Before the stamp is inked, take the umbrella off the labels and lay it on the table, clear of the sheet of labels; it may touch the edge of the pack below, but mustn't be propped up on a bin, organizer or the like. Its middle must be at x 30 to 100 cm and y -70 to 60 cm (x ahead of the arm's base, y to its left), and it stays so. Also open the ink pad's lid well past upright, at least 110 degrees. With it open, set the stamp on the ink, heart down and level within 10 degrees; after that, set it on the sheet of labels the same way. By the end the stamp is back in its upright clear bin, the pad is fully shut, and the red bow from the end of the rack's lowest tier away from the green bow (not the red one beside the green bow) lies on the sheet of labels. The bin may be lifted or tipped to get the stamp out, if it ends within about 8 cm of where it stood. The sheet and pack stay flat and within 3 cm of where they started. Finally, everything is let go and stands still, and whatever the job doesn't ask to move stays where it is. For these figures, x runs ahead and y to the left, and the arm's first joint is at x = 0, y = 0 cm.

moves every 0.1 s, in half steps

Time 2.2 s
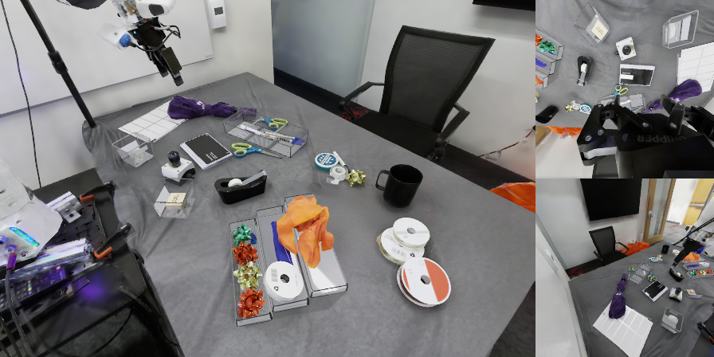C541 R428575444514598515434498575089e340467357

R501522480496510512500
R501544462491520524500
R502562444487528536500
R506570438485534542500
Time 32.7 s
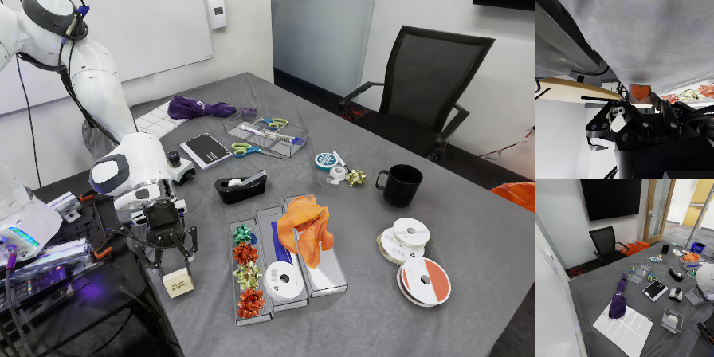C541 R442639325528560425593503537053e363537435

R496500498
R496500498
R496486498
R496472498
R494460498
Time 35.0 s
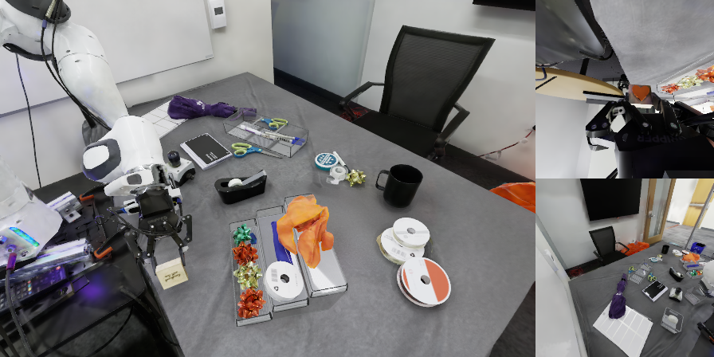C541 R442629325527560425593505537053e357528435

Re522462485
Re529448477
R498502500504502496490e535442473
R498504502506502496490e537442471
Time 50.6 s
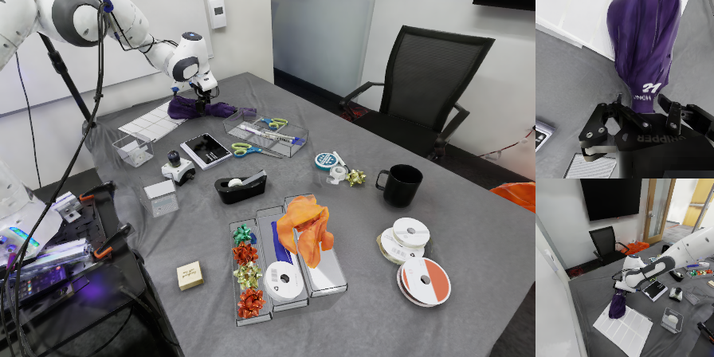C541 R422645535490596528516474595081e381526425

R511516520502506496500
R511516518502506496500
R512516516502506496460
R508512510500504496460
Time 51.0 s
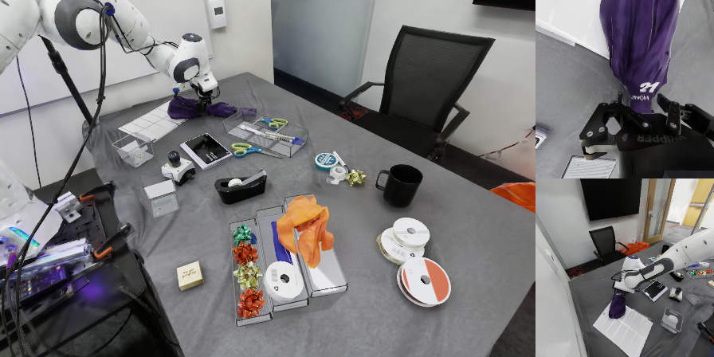C541 R423647537492595529518473595073e381528426

R504508506500502498460
R502502502500500498460
R502496500500500500460
R500498498500500500460
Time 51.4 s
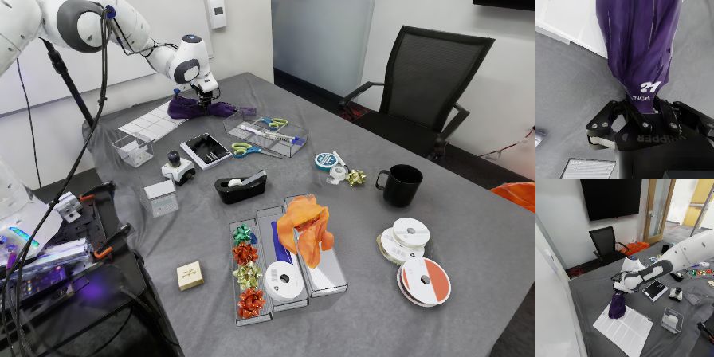C541 R423647538492595529518473594050e381530427

R500498498500500500460
R500498498500500500460
R500498498500500500460
hold
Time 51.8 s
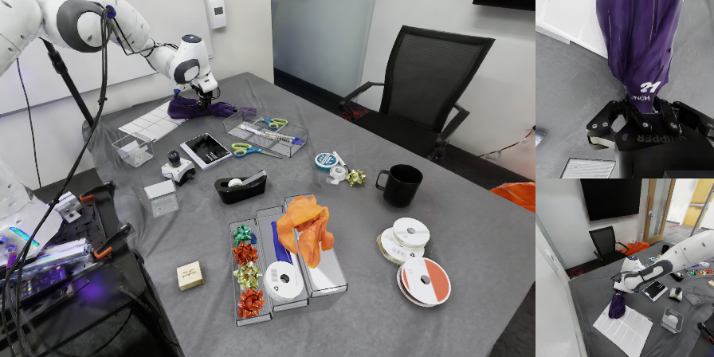C541 R423647538493595529518473594050e381529426

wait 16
R496454506
R494408512500502500490
R487404540502510500490
R476414559502516500490
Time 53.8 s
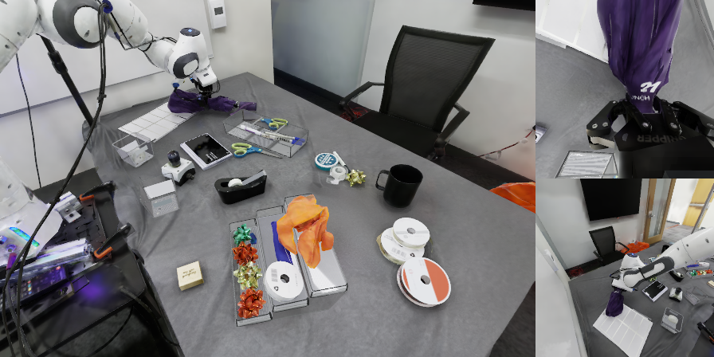C541 R424640542494595532521470593050e380527426

R466438575500520500490
R472468559498514498490
R478490567500524496490
R486506580504536494490
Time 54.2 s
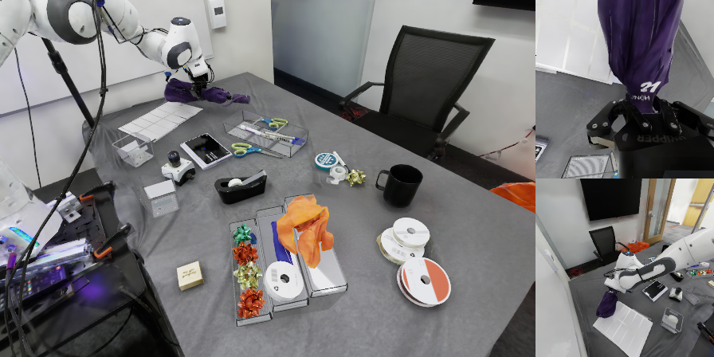C541 R418634550497594534532469590049e375527429

R491516586506544492490
R489520594510548490490
R491530586512542490490
R494534574512532490490
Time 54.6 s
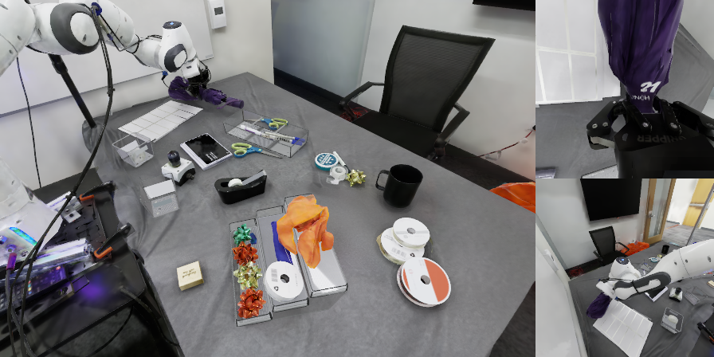C541 R416638558507593535552467579049e369536433

R498534560510524490490
R505520548508514492490
R505514540506506492490
R503506534506502494490
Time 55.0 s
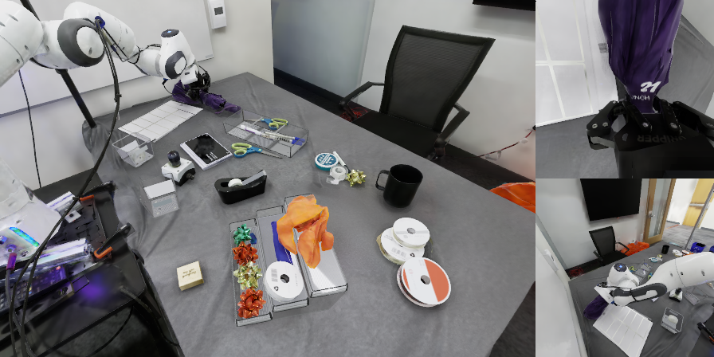C541 R416644561511593536558464573049e367544435

R501506530504500494490
R497506528504498494490
R497508526504498494490
R495508524504498494490
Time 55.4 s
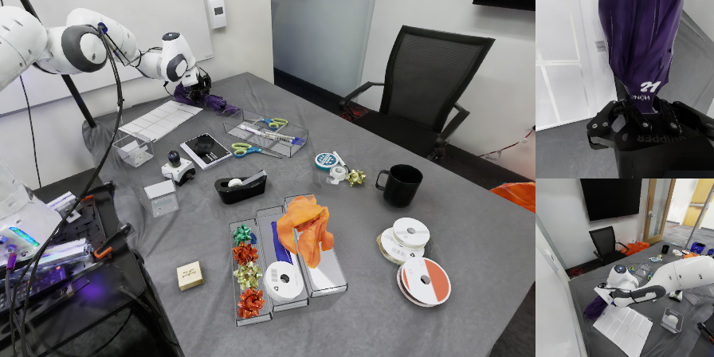C541 R416646562512592536558464573049e367548435

R495508524504498494490
R495504524502496494490
R495502522502496494490
R495500520502496494490
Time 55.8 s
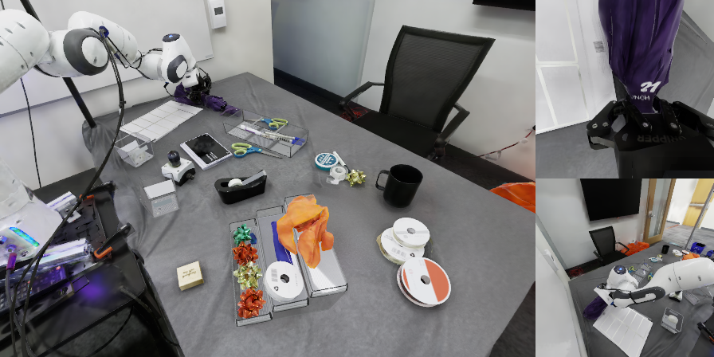C541 R416647563512592537558463572049e367550435

R495500518
R496500516
R496500516
R496500514
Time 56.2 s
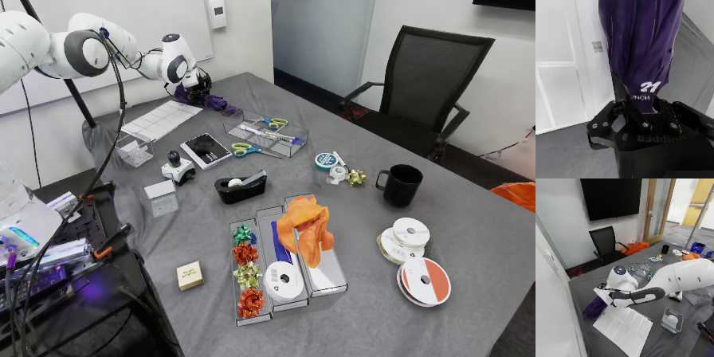C541 R417647564513592538558462572049e367551435

R494500512
R494500508
R494500504
R496502500
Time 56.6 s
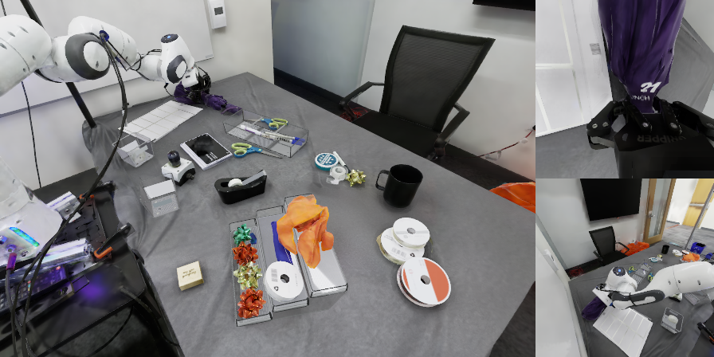C541 R416646565514591539556460573049e366553435

R498502498
R498502496
R498500496
R498500496
R498500496
R498500496
R498500496
R498500496
R498500496
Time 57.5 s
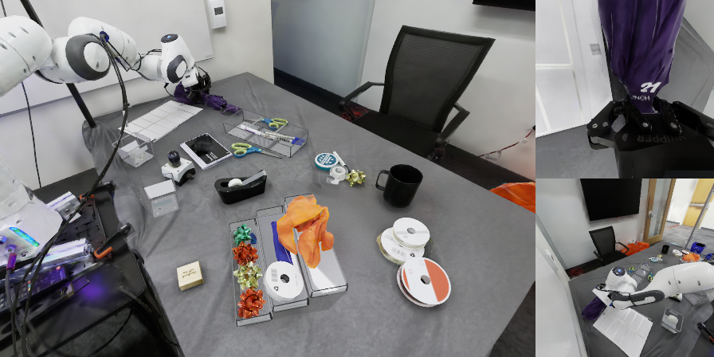C541 R416647565514591538556461573049e366554435

R498500496500500502519
R498500496500500502519
R498500496500500502519
R498498498500500502513
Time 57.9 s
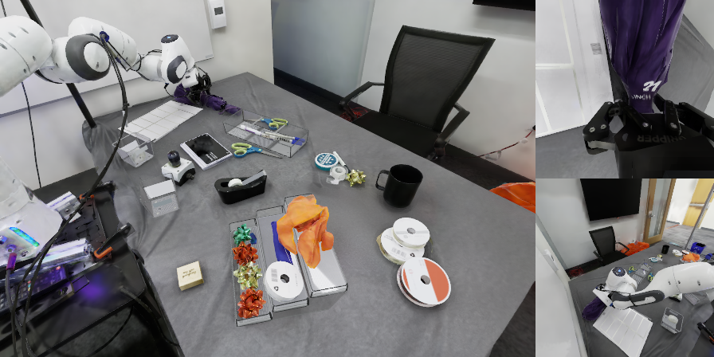C541 R416647565514591538556461573066e366553435

R500496500
R500496500
R500496500
R500496498
R502496498
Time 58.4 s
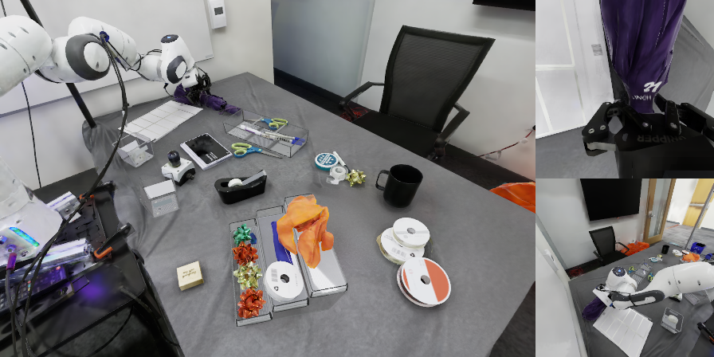C541 R416647565514592538556461573068e366553435

R502496500
R502496500
hold
R494458484
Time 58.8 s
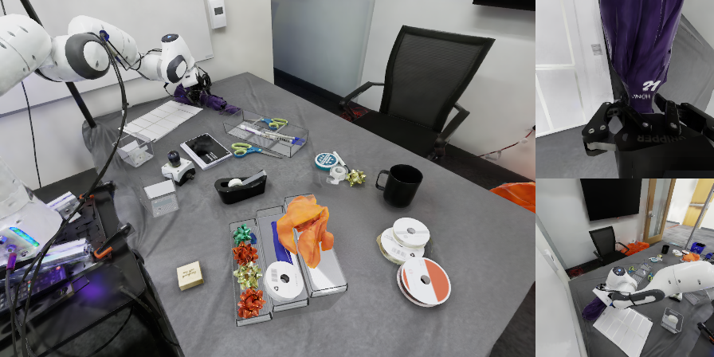C541 R416646565513592538557462573068e366551435

R487418468
R484382447500500500500
R478364429498500502500
R485392405492500506500
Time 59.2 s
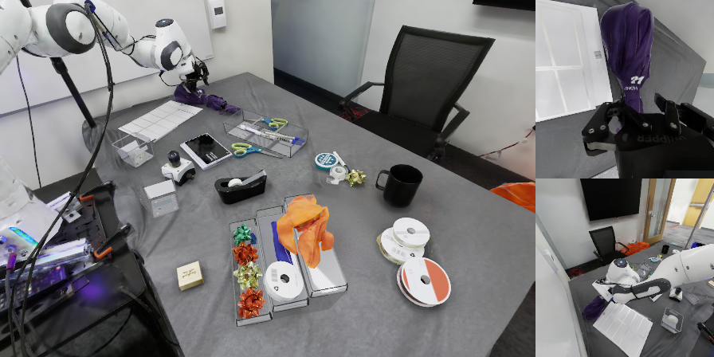C541 R415630562513591538558461572068e365534434

R496434382486500508500
R506468376482502509500
R518488380482502511500
R525494387482504513500
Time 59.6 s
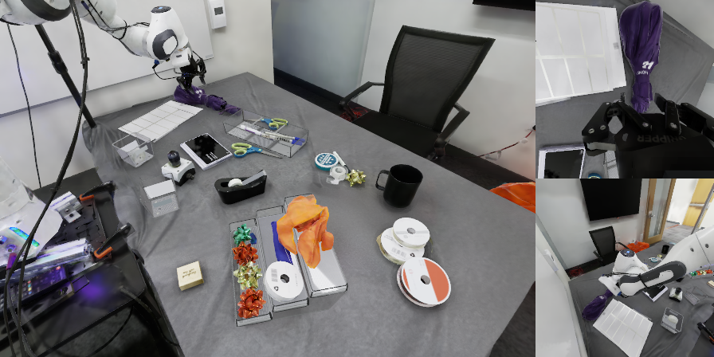C541 R416624545509595530561471574068e365516428

R531494395482504513500
R535494399484504514500
R535492405484504514500
R535492409486504514500
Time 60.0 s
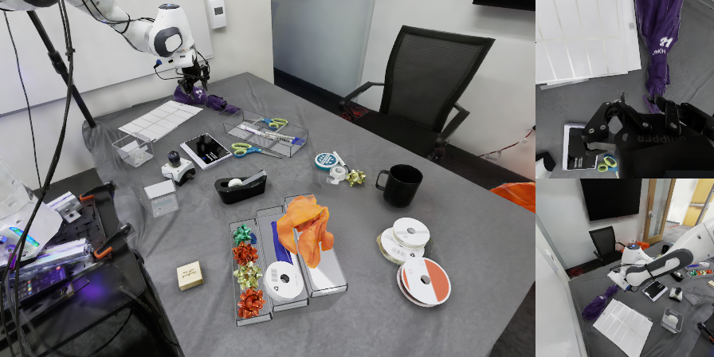C541 R420625531504598520565482574068e367509424

R535490411486504514500
R537490411486504514500
R539490413486504514500
R541492413486504514489
